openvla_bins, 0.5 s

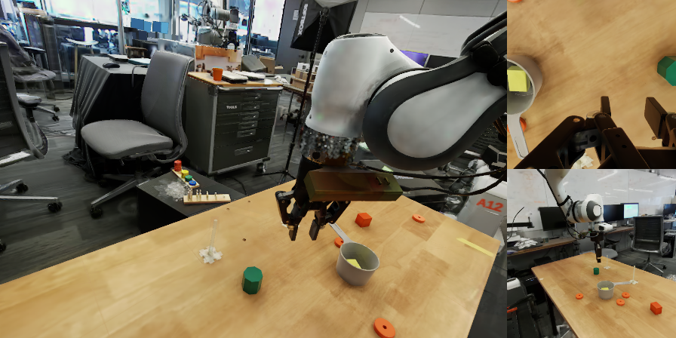R 97 126 501, -12 88 46, -98 -3 -20, 40. Camera 456, 13 -89 -44

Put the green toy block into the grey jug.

91 139 124 128 128 128 116
